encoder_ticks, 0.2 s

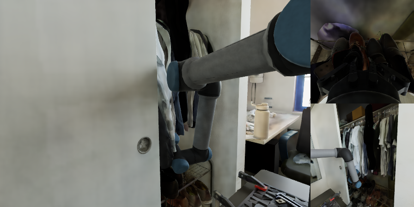R joints -196 6 73 -200 -75 -15, 740 -9 -98, 56 11 -82, 8 -99 -7, 34. Camera 30 474 405, 80 -59 -12, -60 -80 -3
-185,2111,2875,-228,1193,1873,34

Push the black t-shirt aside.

-189,2094,2907,-241,1195,1870,34
